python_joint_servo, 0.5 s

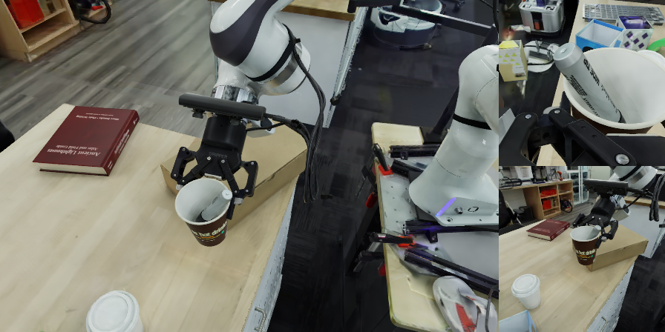R joints 8 8 7 -126 81 123 52, 534 318 190, 8 88 -48, 100 -8 1, 81. Camera 404 617 640, 12 -68 -73, -98 -17 0
arm.servo_j([0.142, 0.144, 0.114, -2.202, 1.410, 2.155, 0.903])
arm.gripper.move(0.081)

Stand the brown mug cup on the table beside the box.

arm.servo_j([0.232, 0.202, 0.194, -2.160, 1.547, 2.308, 0.906])
